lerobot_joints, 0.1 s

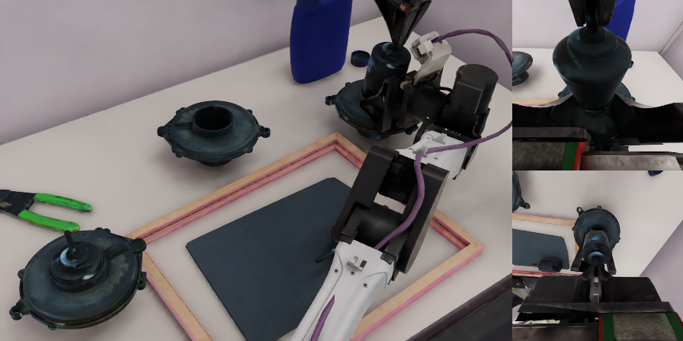R joints 10 123 136 -89 0 -1, 410 -231 213, 26 4 -96, 18 -98 1, 8. L joints -66 166 141 22 -67 -3, 419 -231 91, 100 4 -4, 4 -100 0, 73. Camera -191 418 705, 62 -39 -68, -53 -85 0
{"right_j1.pos": 10.0, "right_j2.pos": 122.8, "right_j3.pos": 136.2, "right_j4.pos": -88.8, "right_j5.pos": 0.3, "right_j6.pos": -0.8, "right_grip.pos": 9, "left_j1.pos": -66.0, "left_j2.pos": 166.3, "left_j3.pos": 141.0, "left_j4.pos": 22.2, "left_j5.pos": -67.2, "left_j6.pos": -3.4, "left_grip.pos": 83}

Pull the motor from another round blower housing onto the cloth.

{"right_j1.pos": 9.9, "right_j2.pos": 120.2, "right_j3.pos": 137.3, "right_j4.pos": -88.4, "right_j5.pos": 0.2, "right_j6.pos": -0.3, "right_grip.pos": 0, "left_j1.pos": -66.0, "left_j2.pos": 167.5, "left_j3.pos": 139.6, "left_j4.pos": 19.3, "left_j5.pos": -66.9, "left_j6.pos": -3.5, "left_grip.pos": 65}
